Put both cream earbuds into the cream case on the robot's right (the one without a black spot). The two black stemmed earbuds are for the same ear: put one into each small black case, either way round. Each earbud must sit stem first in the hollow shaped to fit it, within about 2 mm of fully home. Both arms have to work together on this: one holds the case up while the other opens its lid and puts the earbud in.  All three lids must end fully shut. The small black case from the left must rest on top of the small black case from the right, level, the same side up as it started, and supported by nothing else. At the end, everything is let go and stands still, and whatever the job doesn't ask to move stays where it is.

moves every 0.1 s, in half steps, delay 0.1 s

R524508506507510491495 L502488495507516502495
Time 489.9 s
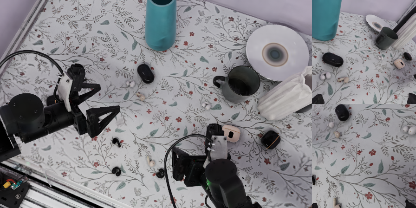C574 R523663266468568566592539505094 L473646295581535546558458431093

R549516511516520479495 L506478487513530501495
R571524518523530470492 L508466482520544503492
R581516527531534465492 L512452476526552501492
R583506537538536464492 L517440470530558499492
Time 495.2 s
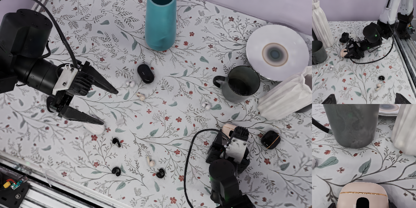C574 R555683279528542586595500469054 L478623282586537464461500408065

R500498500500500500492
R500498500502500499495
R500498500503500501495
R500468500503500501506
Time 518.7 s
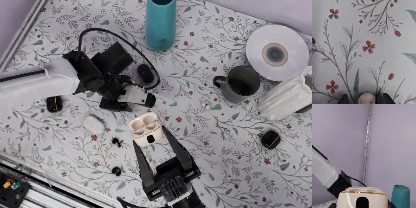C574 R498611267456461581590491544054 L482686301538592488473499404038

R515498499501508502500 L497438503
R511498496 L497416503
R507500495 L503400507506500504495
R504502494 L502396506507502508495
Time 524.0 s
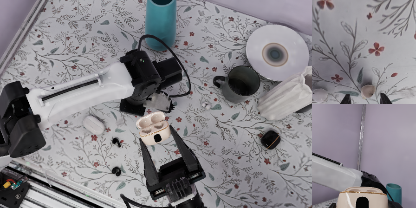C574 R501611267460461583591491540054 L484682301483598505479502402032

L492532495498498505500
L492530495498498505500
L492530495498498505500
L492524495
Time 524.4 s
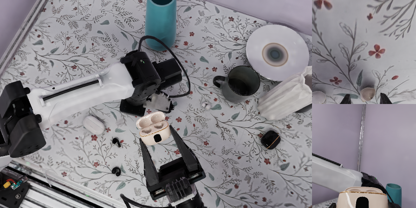C574 R501611267460461583591491540054 L483683301482598505479501402032

L497518497
L499514498
L499512498
L497510499
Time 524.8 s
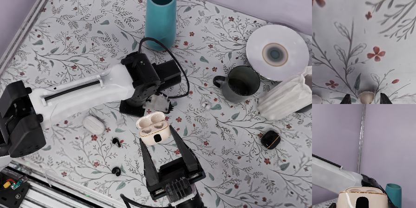C574 R501611267460461583591491540054 L483684301482598505480501402032

L497512497
L497510497
L497510497
L497508497
L497506499
hold
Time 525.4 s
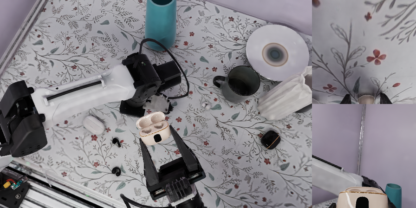C574 R501611267460461583591491540054 L483686301481598504480501402032

hold
hold
L502500499
L504502499498500501500
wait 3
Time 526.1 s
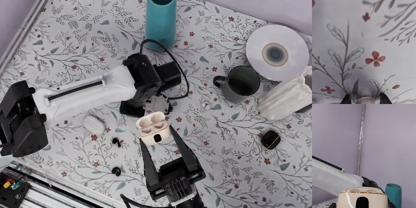C574 R501611267460461583591491540054 L482686301481598504480500402032

hold
L502500499497500499495
L502500499499500498495
L503500501499500498492
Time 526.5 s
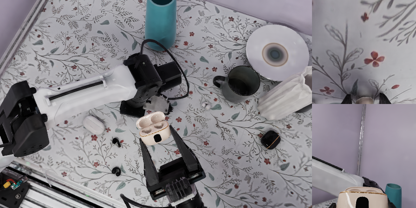C574 R501611267460461583591491540054 L482686300480598504480499402029

L503500501499500498492
L503500501499500498492
L503500501499500498492
L503500501499500498492
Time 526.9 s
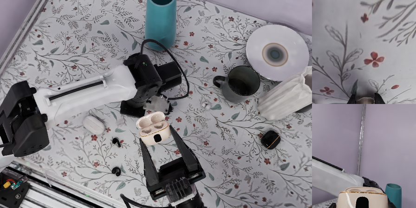C574 R501611267460461583591491540054 L483686300480598503480499402019

L503500501499500498492
L503500501499500498495
L503500501499500498495
L503470501499500498506
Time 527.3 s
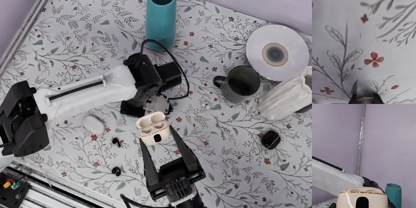C574 R501611267460461583591491540054 L483686300480598503480499402017

L503440501
L500438500
L486420497505494496500
L471412492507486495500
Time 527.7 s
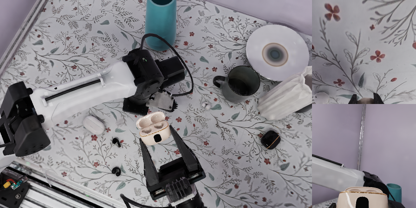C574 R501611267460461583591491540054 L486681301484599504480501402017

L469396492510480492500
L473372495516470479500
L473364495522462473500
L468370495524456467500
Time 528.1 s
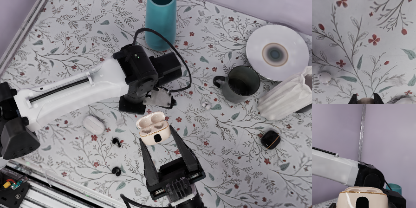C574 R501611267460461583591491540054 L483673300487599505488504401017

L475378503527454464500
L479386508528452462500
L483392511528452462500
L481394512529450463500
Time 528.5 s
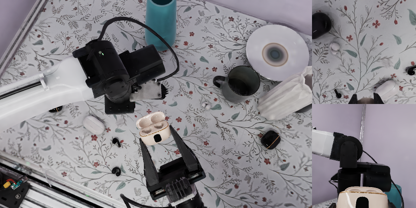C574 R501611267460461583591491540054 L479657297500599512508512401017

L482392513531450463500
L479390512531450463500
L477390513531448463500
L476388509533450462500
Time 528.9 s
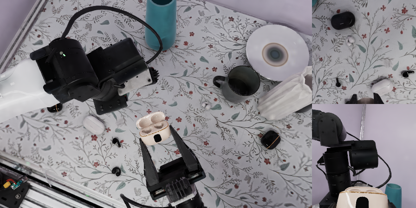C574 R501611267460461583591491540054 L477645298511597523532519407017

L478390509533450462500
L475392507533450462500
L474390510532448460500
L473390512532448460500
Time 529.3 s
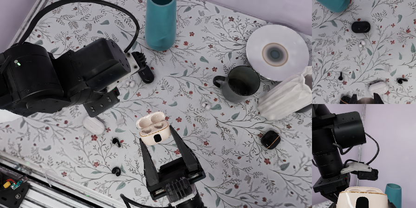C574 R501611267460461583591491540054 L475632298520591537553522418017

L471390513532446460500
L469388514532446460500
L469380514533446458500
L466372513535446457500
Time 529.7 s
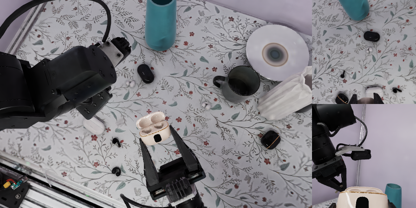C574 R501611267460461583591491540054 L473622297523583550571520433017

L459366511535446457500
L454366509535444457500
L449370511533444458500
R474494516507508502500 L449382511531448463500
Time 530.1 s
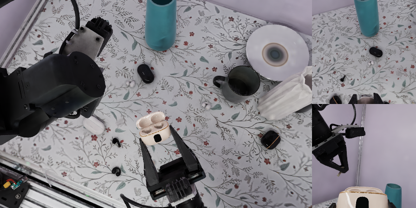C574 R501611267460461583591491540054 L473608297525572564586513451017

R451490534513516499500 L449398511528452468500
R429484550520522501500 L453412511526456473500
R444494545515520499500 L462440512521464483500
R451498546514526497500 L466446511520466486500
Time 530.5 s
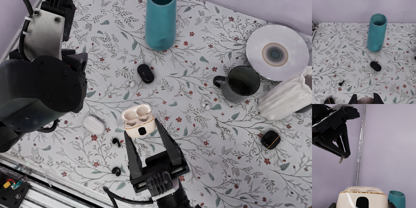C574 R493609271464456582593490536054 L469594297524562575595501469017

R451490546516528498500 L466444511520466486500
R435482555522530500500 L462432508523466481500
R444496545516526496500 L462438508521470483500
R444506545516526496500 L462454508518476491500
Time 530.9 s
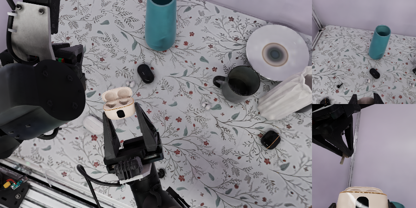C574 R482605279475447581597488522054 L469588298519556580598494481017

R446502548516528498500 L467466508516482496500
R431494556522530500500 L473476508513486499500
R447508541514524497500 L476478505513488499500
R453516535511522496500 L477474507512490498500
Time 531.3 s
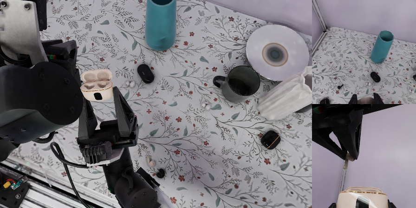C574 R473602286486438577599490509054 L467587298516555582599494485017

R455518534512522498500 L479474506512492498500
R461512534513518499500 L481474505512492498500
R468524527505514496500 L482478505510494498500
R475536518496508489500 L488496496507496497500
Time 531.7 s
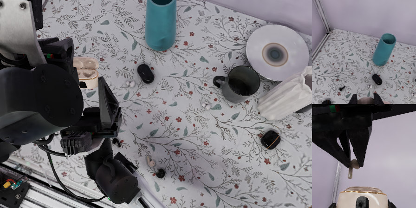C574 R470600288495431572600494501054 L466586298514553584599494487017

R480530514494506489500 L493516492
R481526512494502489500 L495526487
R481528512495502491500 L501514491500500494500
R482530513495502491500 L506510493500500489500
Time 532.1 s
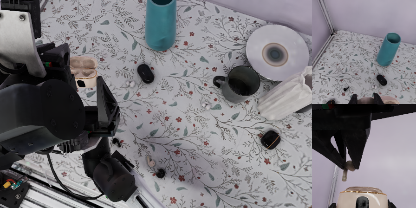C574 R469600289496431572600493498054 L464588297511551585599498488017

R482530513495502491500 L509512495501500491500
R483530511495500491500 L508518493500500494500
R486526509495500493500 L508516493500500494500
R493512505 L506514493500500494500
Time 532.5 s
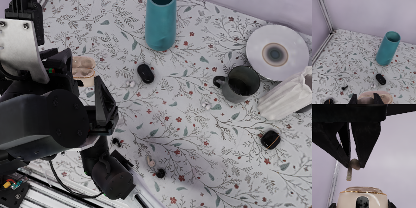C574 R468603290495432574599490498054 L465591296512551585599497488017

L503516492
R501496497 L502512495500502494500
R503494497 L500506496500502494500
R503494497 L502500499500500494500
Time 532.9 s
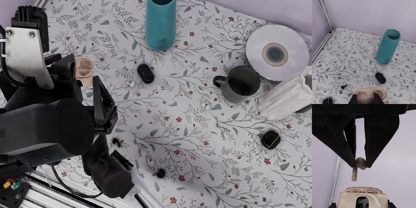C574 R467605291494434575599488498054 L465593295512551585599497489017

R503494497 L502498499500500494500
R503494497
R503494497
R503494497
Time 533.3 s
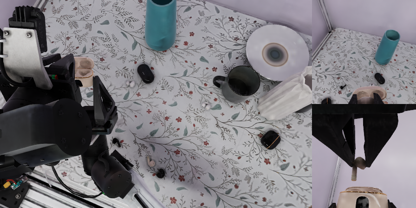C574 R467605291494434575599488498054 L465593295512551585599495489017

R503494497
R503494497
R501494497
R501496497
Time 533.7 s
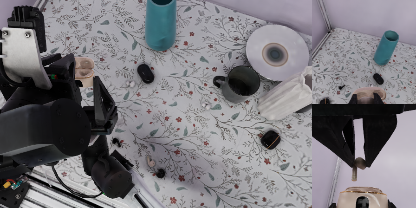C574 R467605291494433574599489498054 L465593295513550585599494489017

hold
hold
hold
hold
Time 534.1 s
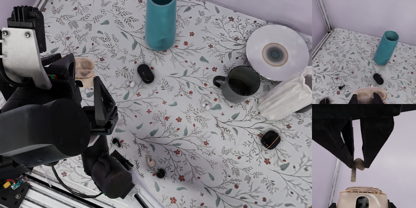C574 R467604291494433574599489498054 L465593295513550586599493489017

L504512499500498506500
L506520498500492511500
L506520498500492511500
L504518500501494513500
L501512504502496510500
L497502503503496507500
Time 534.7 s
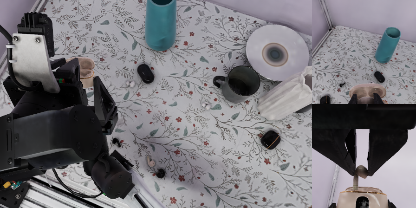C574 R467604290494433574599489498054 L466595294510552585599496491017

L497504503504496505500
L498506501504498505500
L500510500504498505500
L502514499502498506500
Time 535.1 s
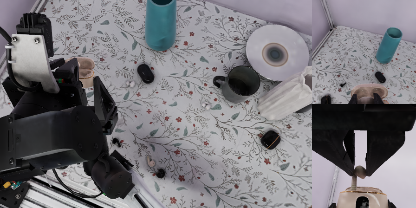C574 R467604290494433574599489498054 L466596294509552585600496491017

L500512500
L500512500
L498512501
L498508501
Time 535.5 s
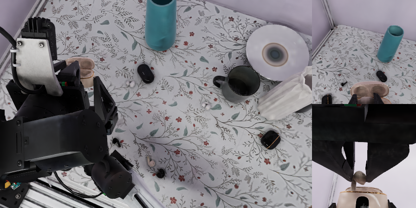C574 R467604290494433574599489498054 L466598294508552585600498492017

L493502505
L489500504
L485500506
L484498508
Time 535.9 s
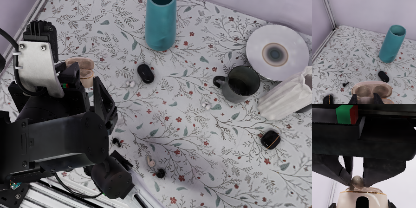C574 R467604290494433574599489498054 L465599294507551586600499492017

L489498506
L494498507
L497504503
L497510503
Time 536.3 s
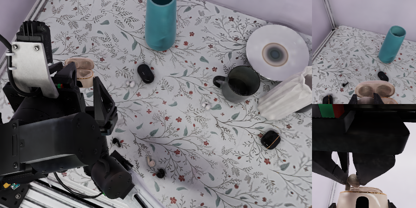C574 R467604290494433574599489498054 L464598294508551586600497492017

L499512503
L498508501
L500506500
L501506497
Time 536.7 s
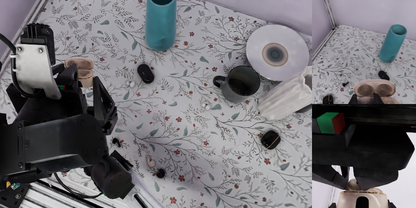C574 R467604290494433574599489498054 L464600294508551586600498492017

L500506500
L498504501
L498504501
hold
hold
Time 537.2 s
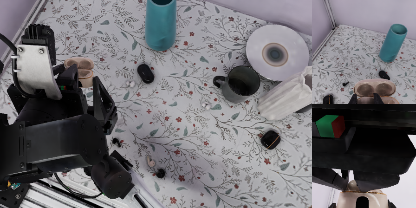C574 R467605290494433574599489498054 L464600294508551586600498492017

hold
hold
hold
hold
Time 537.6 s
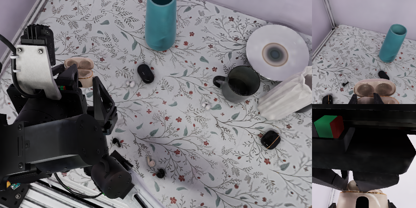C574 R467605290494433574599488498054 L464600294508551586600497492017

L500502500501500502514
L500502500501500502507
hold
hold
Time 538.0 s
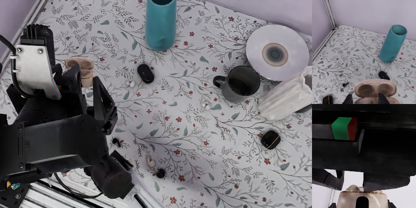C574 R467605290494433574599489498054 L464600294508550586600498493025

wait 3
L499478503
L498454505499502498500
L497436508
L497432510
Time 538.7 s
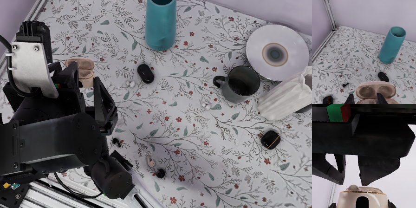C574 R467604290494433574599489498054 L464596294509550586600496492024

L495460508
R497502503 L495488508497500510500
R525506499492496495500 L494508507495500510500
R554512497485492493500 L498506505497500508500
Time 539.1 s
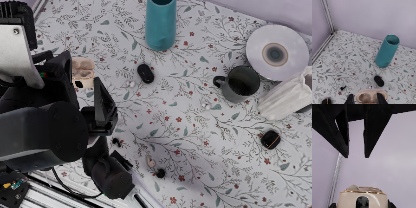C574 R467605290494433574599489498054 L464589294510549587599494492024

R581512488478488493500 L500502506
R586476489488490507500 L502502506
R593460486493488515500 L509512501498508505509
R588470484494486517500 L512524493495516510509
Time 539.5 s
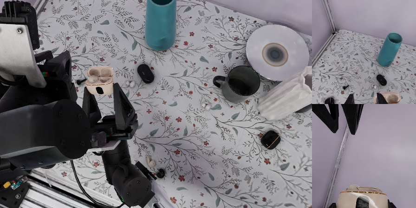C574 R477610289486444582598480503054 L463590295509550586600497492026

R589500481487484511500 L518534487494524513506
R572500488489486511500 L516522485496522506500
R574494487492486512500 L517512483496524501500
R576494486490484512500 L518510480498526501500
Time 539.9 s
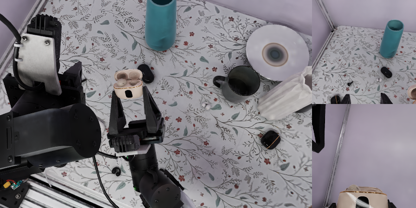C574 R490610287484449585598483509054 L465597294510554583598507483033

R585504483487482511500 L521518477497530503500
R570500488489486511500 L520514480497526503500
R569498489489486511500 L525514480496526501500
R566506488486484508500 L528516477497528503500
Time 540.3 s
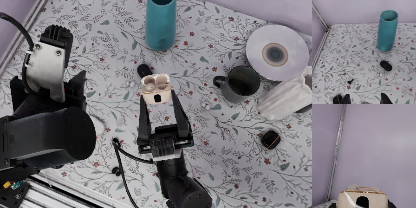C574 R503609285481453586598486514054 L466601292515557580595513473033

R579518487482484505500 L529526474496532506500
R567512492485488506500 L525516476496528501500
R567510492485486506500 L527514475496528501500
R565516490482484505500 L528514472496530501500
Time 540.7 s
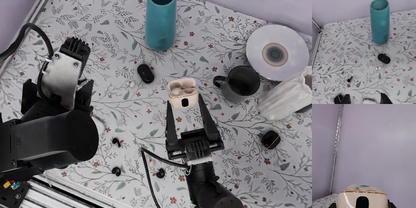C574 R515610283477458588597488520054 L468606291520561576590519462033

R576526486478482504500 L527522470495532504500
R565518490482486505500 L526516473496528501500
R565518490482486505500 L526514473496528501500
R560522490480484503500 L528516472496530501500
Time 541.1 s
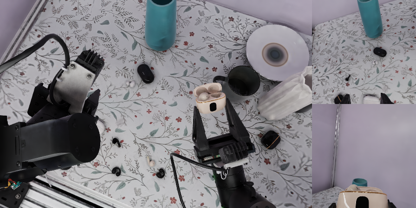C574 R527611281473465589596491526054 L470611288524565572584523451033

R572532488475482501500 L529522470495532504500
R563524491480486503500 L525516471496528501500
R550522492482486503500 L531522469493534505500
R536528493482486503500 L535532463493540509500
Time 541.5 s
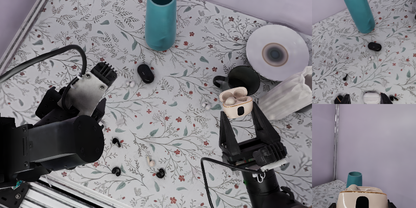C574 R539611279468471590595493531054 L473616286528569567576527440033

R522532496482488503500 L538544460490548514500
R516524498486494503500 L541550457490552514500
R502518499491496504500 L545552455489554517500
R501516502493498505500 L546554457489554517500
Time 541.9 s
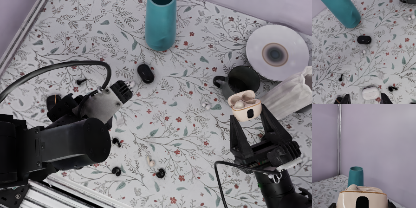C574 R543613278464476590593494536054 L475624282531576557559531426033

R503514501495500504500 L548556456489554517500
R505510502497502503500 L548566458488554519500
R505510502 L548572456487554522500
R505506502 L548570456487554522500
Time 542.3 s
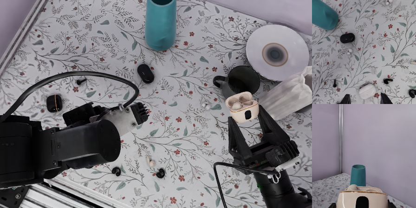C574 R542614278462477590593495538054 L480632277534583545536533412033

R503504503 L548570456489554521500
R501502504 L546568457489554521500
L545564455488554519500
L545560455488554519500
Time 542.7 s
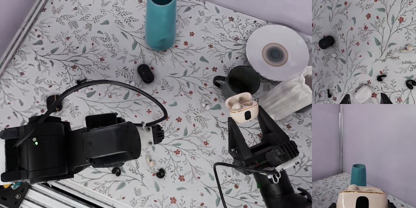C574 R542615278462478590593496538054 L484644273529590532509530405033

L548554456487554518500
L548548456487554516500
L545548455486554518500
L537552452486554520500
